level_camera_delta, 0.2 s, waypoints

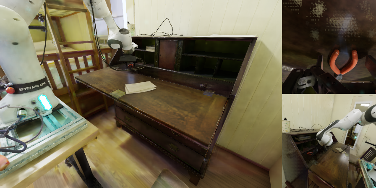R -104 270 1090, 4 83 55, -100 0 7, 75. Camera 282, -1 47 88, 100 2 0

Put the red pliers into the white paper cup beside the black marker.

R499499498500500500458
